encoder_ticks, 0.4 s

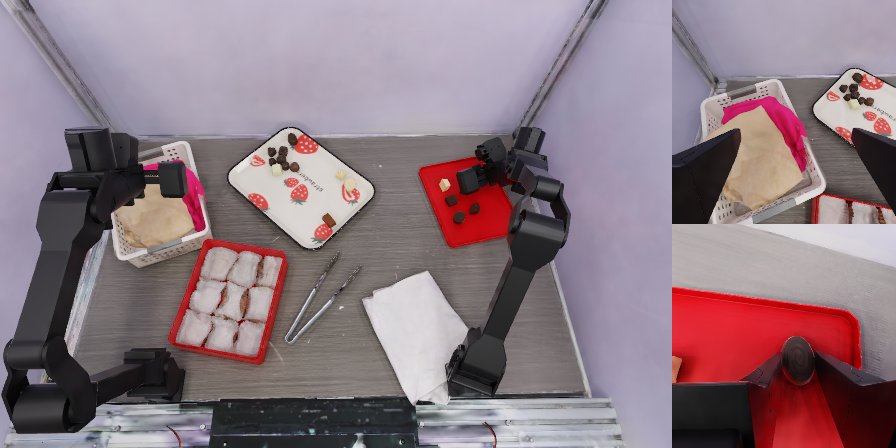R joints -21 134 92 -17 -24 -36, 531 -437 19, 59 20 -78, 36 -93 4, 23. L joints 0 70 74 -44 -1 1, 354 309 284, 76 2 -65, 0 -100 -3, 86. Camera -115 -48 920, 48 0 -88, -1 -100 0
1806,3569,3093,1859,1779,1633,23,2050,2849,2890,1542,2039,2063,86

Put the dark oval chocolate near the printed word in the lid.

1807,3566,3090,1862,1784,1637,50,2050,2849,2890,1542,2039,2063,86
